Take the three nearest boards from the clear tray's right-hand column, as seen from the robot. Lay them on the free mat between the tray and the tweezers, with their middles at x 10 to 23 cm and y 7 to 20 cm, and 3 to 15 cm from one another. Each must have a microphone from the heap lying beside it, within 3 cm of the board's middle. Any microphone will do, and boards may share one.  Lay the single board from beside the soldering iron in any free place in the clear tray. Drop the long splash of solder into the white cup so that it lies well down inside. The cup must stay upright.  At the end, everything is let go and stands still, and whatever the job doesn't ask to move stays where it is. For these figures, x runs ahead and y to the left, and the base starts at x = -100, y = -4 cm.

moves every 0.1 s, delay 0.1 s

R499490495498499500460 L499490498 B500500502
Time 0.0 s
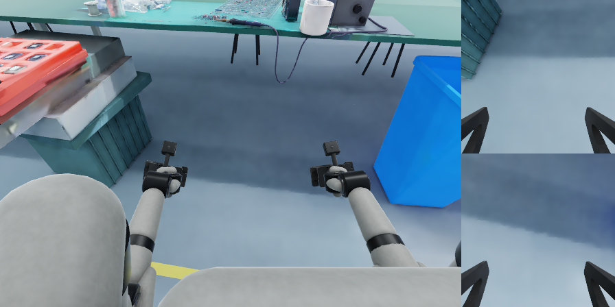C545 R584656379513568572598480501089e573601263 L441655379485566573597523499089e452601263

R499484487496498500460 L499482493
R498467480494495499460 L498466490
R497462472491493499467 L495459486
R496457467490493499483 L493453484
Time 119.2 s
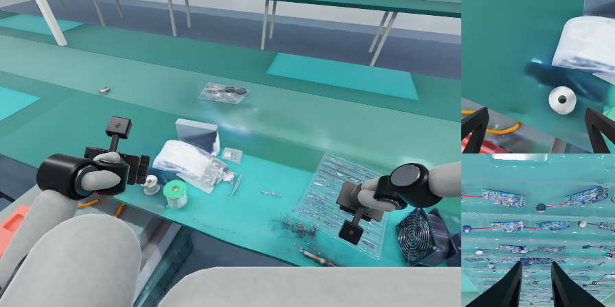C546 R586645333519595527415502553027e607526276 L433612348486566573597523498089e429595237

R471494516501495502500
R471497518501495500500
R464498521501494500500
R461498522501494501500
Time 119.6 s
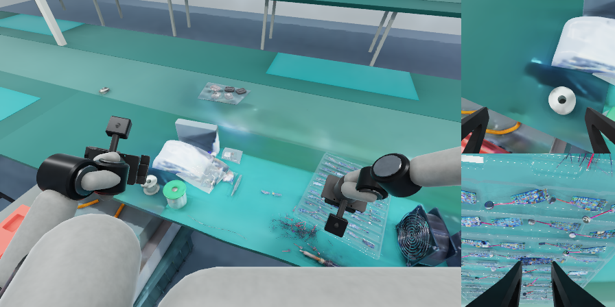C546 R574643338516595528412501547027e604527280 L433612348486566573597523498089e429595237

R465500520500495501500
R466501519500495500500
R464502519500494500500
R462502518500494501500
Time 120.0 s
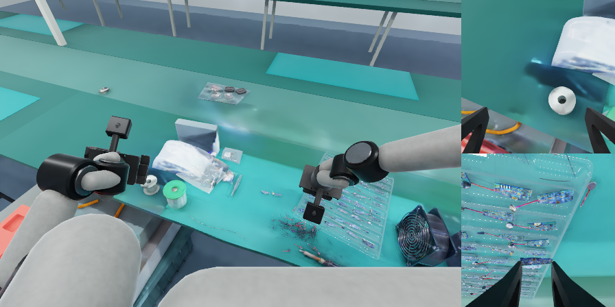C546 R561642346514594530408501540027e598530287 L433612348486566573597523498089e429595237

R463501519500494501500
R464503518500494501500
R464504519500494501500
R466504517500495500500
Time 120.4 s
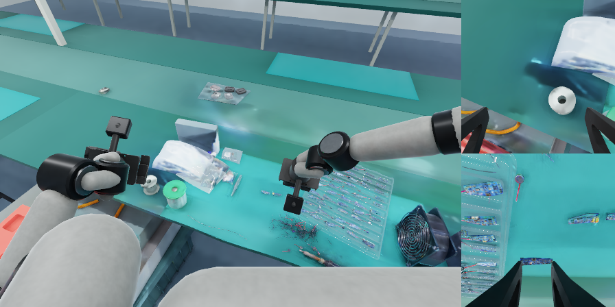C546 R548642353511595530406501533027e592534293 L433612348486566573597523498089e429595237

R476503511500497500500
R481505509501497501500
R484509508501497500500
R486509509501498500500
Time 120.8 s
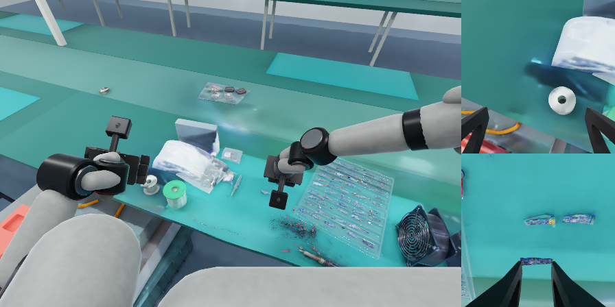C546 R540644357510595531404501529027e586537297 L433612348486566573597523498089e429595237

R483507507500497501500
R486505507
R493503506
R496505503
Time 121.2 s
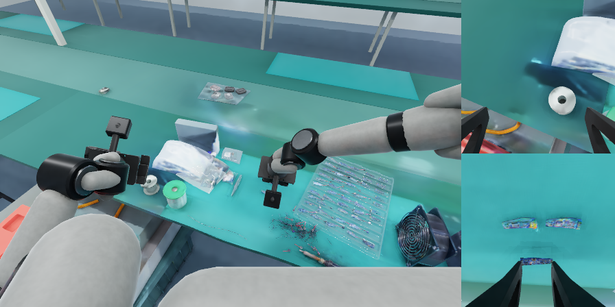C546 R536647359509595531404501527027e583540299 L433612348486566573597523498089e429595237

R497507502
R497508502
R496505502
R496504503
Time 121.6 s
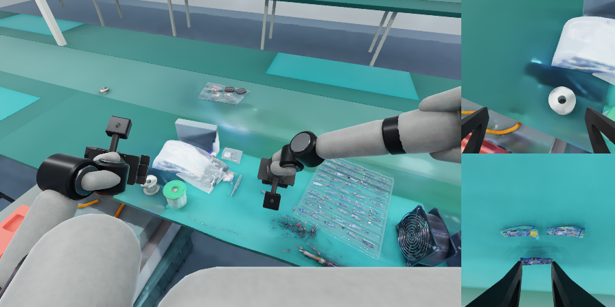C546 R536649359510595530404502527027e582542299 L433612348486566573597523498089e429595237

R497505503
R497504503
R496502502
R496500503
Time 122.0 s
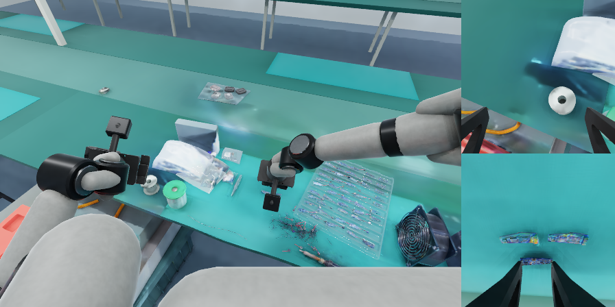C546 R536650359510595530404502527027e582543299 L433612348486566573597523498089e429595237

R496500503
R496500503
R496500503
R497500502
R499500502
